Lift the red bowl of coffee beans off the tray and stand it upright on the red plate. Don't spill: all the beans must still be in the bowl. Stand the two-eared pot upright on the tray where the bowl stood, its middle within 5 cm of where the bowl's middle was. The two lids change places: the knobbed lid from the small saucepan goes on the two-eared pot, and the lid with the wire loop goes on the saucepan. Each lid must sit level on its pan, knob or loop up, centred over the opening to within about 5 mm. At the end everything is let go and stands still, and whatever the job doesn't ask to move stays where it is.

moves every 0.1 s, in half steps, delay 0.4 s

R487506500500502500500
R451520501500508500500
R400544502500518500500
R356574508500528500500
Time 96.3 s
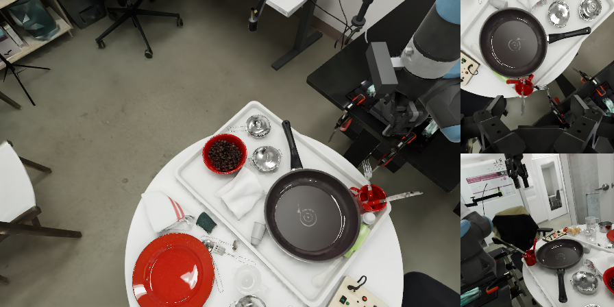C564 R576635332502600500501500600085

R327602520499534502500
R313626536499538502500
R314644551500540500500
R328656565500540500500
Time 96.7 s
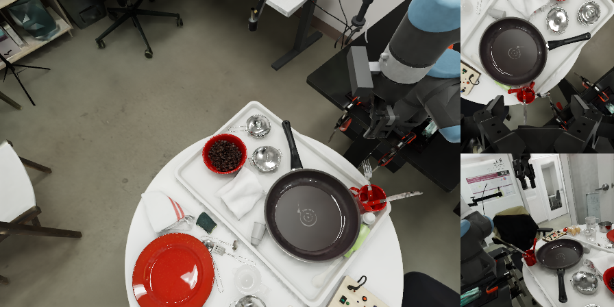C564 R564640332502600500508500600085

R354656571500536500500
R384644569500532500500
R419618559500526500500
R453576539500516500500
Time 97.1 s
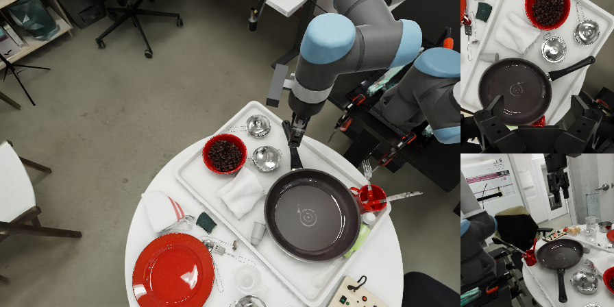C564 R530663339500600500531500595085

R483536520500508500500
R499512504
R502504501
R502504501
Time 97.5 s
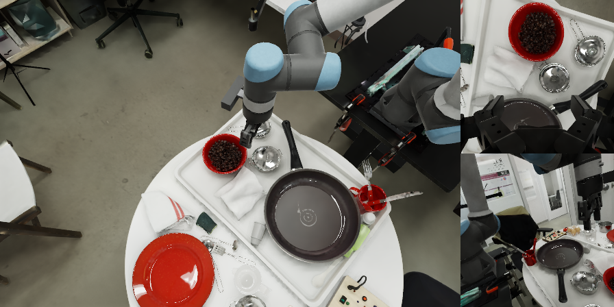C564 R510687351499600500548501588085

R504504501
R504504501
hold
hold
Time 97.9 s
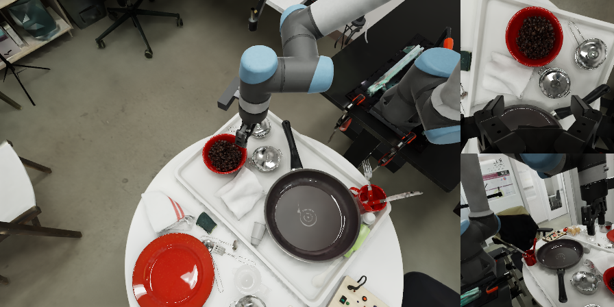C564 R508689352499600500550501586085

hold
R497508503498498499500
R487524513494494498500
R472548526486486497500
R459572539480482497500
R451588553473476499500
R447600562470476502500
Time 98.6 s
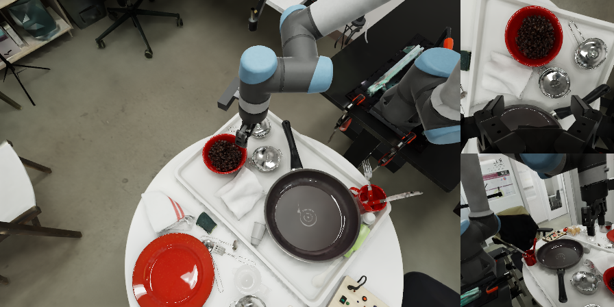C564 R508691353500600499550501587085

R449604571466474508500
R454606575466474512500
R459602577469476517500
R465592573473478518500
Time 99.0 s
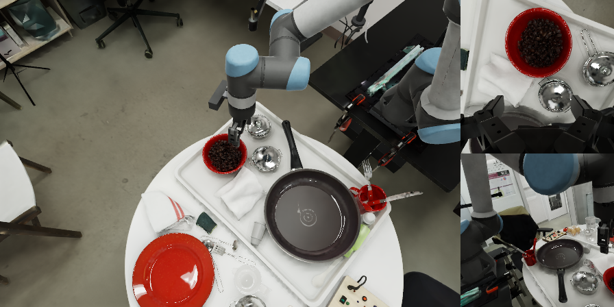C564 R501704360502599486539513591085

R473578563477484518500
R482558549482488515500
R489536532488492511500
R493514515494496506500
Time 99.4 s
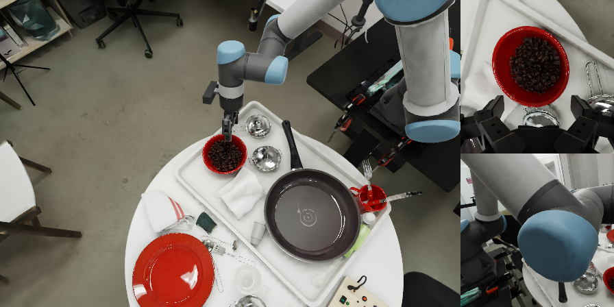C564 R493723374499594466523534591085

R496502505
hold
hold
hold
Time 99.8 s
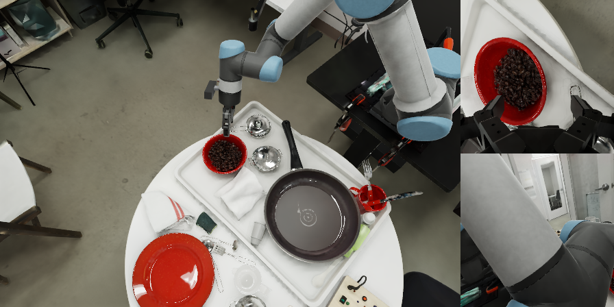C564 R491733382494589455513545588085

hold
R498508499502500501460
R499516502502500501460
R499522502500500500460
R501520503500500500460
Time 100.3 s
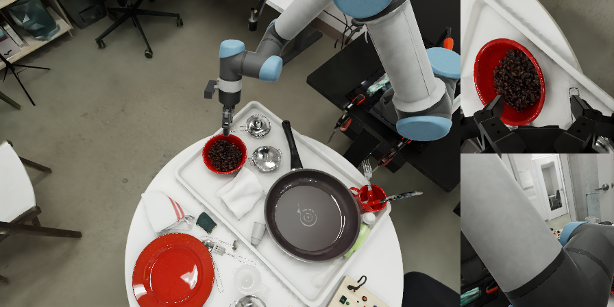C564 R490733382494589455513546588085

R500520500500500500473
R500512500500500500483
R501512498500500500492
R499510496
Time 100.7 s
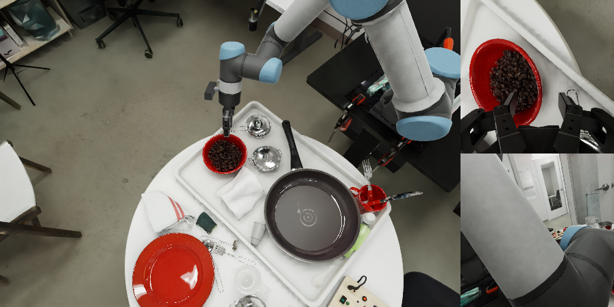C564 R490736383493589455513545588049

R499512496
R500512494
R500510494
R498510493
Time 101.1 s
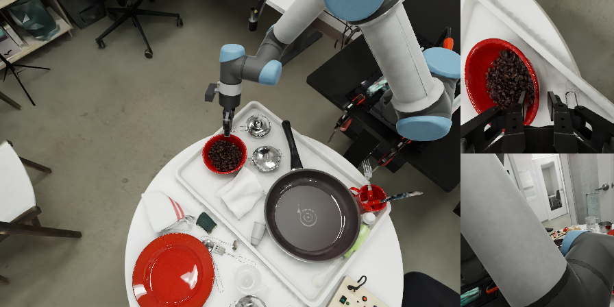C564 R490738383493589455513545588027

R497508495
R497508495
R499506496
R500506494
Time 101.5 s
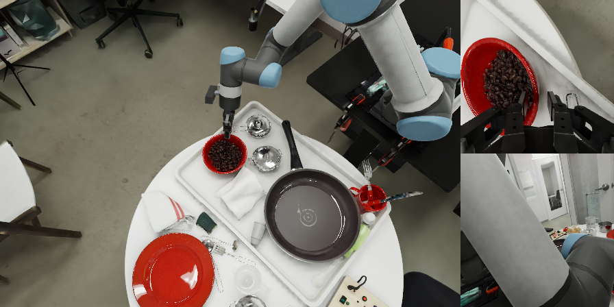C564 R490740382493589455513545588027

R499506496
R500506494
R500506494
R500506494
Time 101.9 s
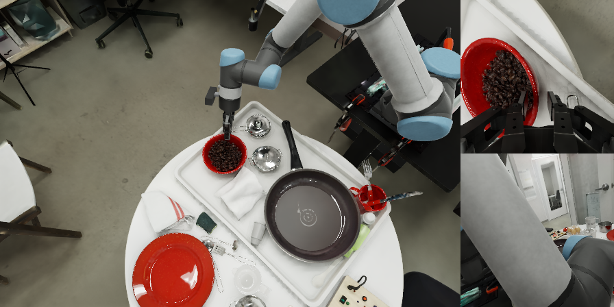C564 R490741381493589455513545588027

R499508496
R499506496
R497506495
R498506493
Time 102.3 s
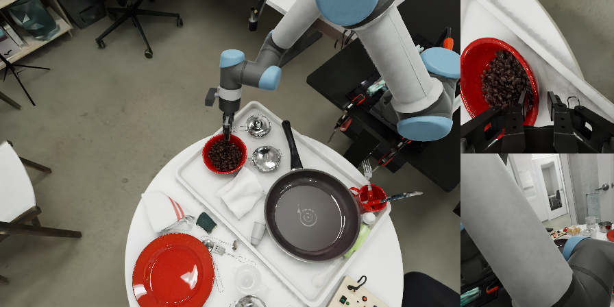C564 R490742381493589455513545588027

R500506494
R499504496
hold
hold
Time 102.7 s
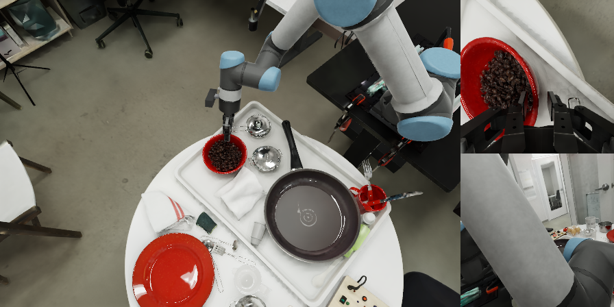C564 R490743381493589455513545588027

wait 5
R500500500500500500473
R500498500500500500473
R500498500500500500473
R500498500500500500488
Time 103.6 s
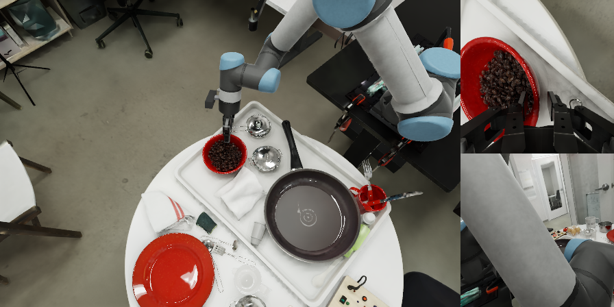C564 R490744380493589455513545588027

R500498500500500500493
R500498500500500500493
R500494500500500500493
R500488500
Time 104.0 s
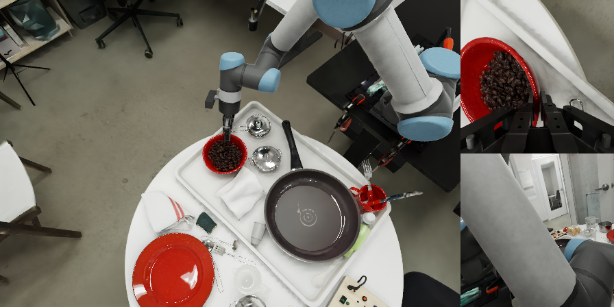C564 R490744380493589455513545588007

R500474500
R500464500
R497438491500508500493
R494418479500516500493
R489400463500522500493
R487400451500522500493
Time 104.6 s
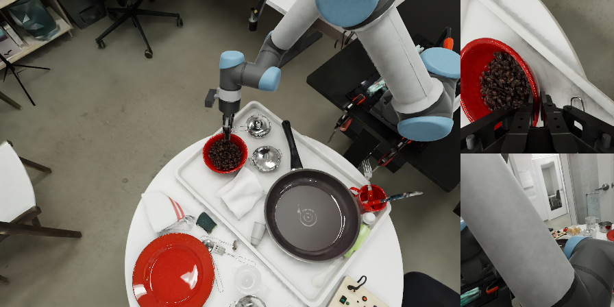C564 R490741380493589455513545588007

R482400435500522500493
R479402423500520500493
R486436447500512500493
R495472477
